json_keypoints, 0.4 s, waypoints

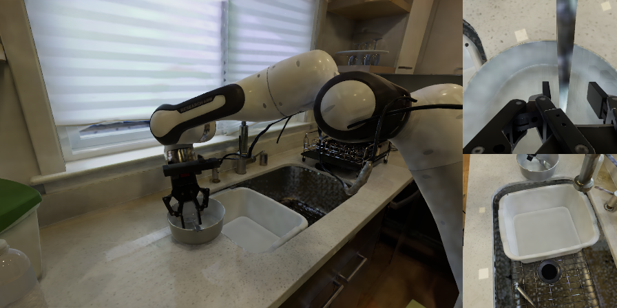R 558 241 58, -44 4 -90, 18 98 -4, 45. Camera 37 447 473, 79 -51 -34, -54 -84 2
{"arm": {"points": [610.6, 236.1, 165.9, 551.9, 209.4, 59.5, 563.9, 273.3, 56.7]}}

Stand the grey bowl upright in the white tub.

{"arm": {"points": [607.6, 233.2, 172.6, 548.3, 205.8, 66.7, 560.6, 269.8, 63.4]}}
